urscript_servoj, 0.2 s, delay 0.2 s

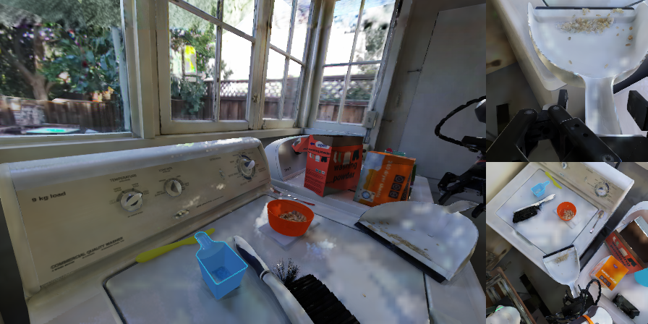R joints 12 3 -46 -147 54 117 29, 382 -76 123, 19 70 -68, 97 -26 0, 64. Camera 339 680 339, 78 -57 -27, -58 -81 7
servoj([0.2128, 0.0604, -0.8113, -2.5649, 0.9430, 2.0386, 0.5127])
rq_move(69)

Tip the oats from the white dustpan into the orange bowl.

servoj([0.2131, 0.1085, -0.8140, -2.5465, 0.9698, 2.0208, 0.4827])
rq_move(82)
